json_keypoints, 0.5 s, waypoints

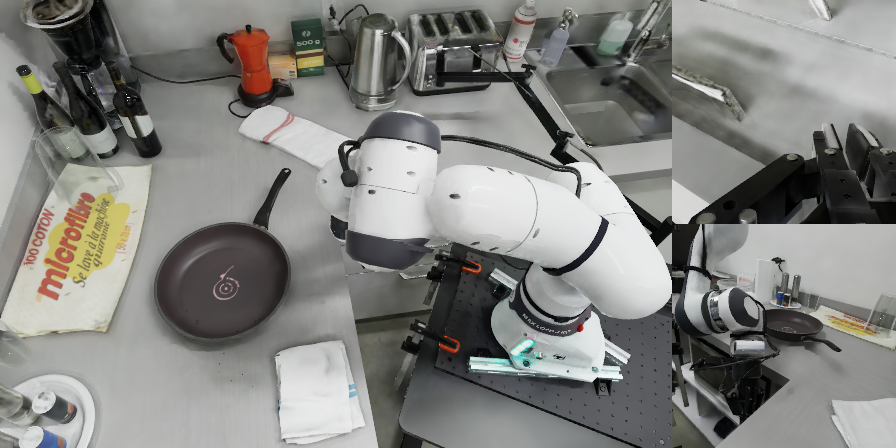R 379 -256 -65, -12 -67 -74, 76 41 -50, 12. Camera 220 507 976, 22 -55 -81, -93 -38 0
{"arm": {"points": [393.3, -176.3, 23.2, 366.5, -262.9, -57.2, 391.1, -249.5, -73.3]}}

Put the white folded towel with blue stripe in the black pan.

{"arm": {"points": [390.2, -104.3, 126.1, 347.4, -174.8, 33.2, 393.8, -139.4, 7.0]}}
